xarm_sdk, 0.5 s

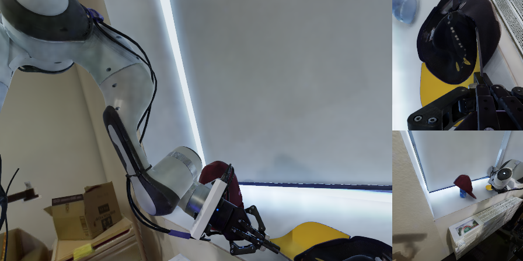R 462 -270 58, 15 -78 -61, -55 45 -70, 1. Camera 40 -469 362, 79 61 1, 59 -76 -26
arm.set_servo_cartesian([462.4, -270.4, 58.2, -131.0, -21.2, -151.4])
arm.set_gripper_position(14)

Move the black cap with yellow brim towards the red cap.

arm.set_servo_cartesian([464.0, -269.6, 71.6, -131.7, -21.3, -151.2])
arm.set_gripper_position(4)
